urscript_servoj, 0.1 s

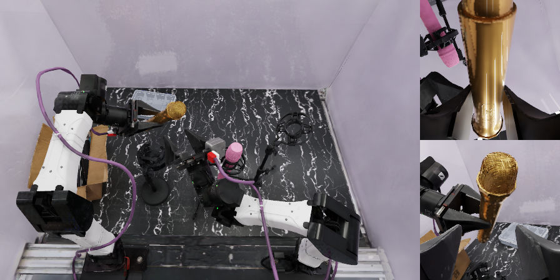R joints 68 93 55 70 39 -1, 267 87 355, 82 39 41, 53 -79 -31, 64. L joints 1 95 101 -75 53 -93, 343 155 324, 23 -80 -56, 94 5 33, 33. Camera -82 4 899, 53 0 -85, 1 -100 1
servoj([1.1934, 1.6249, 0.9623, 1.2247, 0.6745, -0.0199]) # right
rq_move(65) # right
servoj([0.0232, 1.6641, 1.7672, -1.3037, 0.9309, -1.6149]) # left
rq_move(156) # left

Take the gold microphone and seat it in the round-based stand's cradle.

servoj([0.0009, 1.6096, 1.7307, -1.1890, 1.0169, -1.7239]) # left
rq_move(255) # left
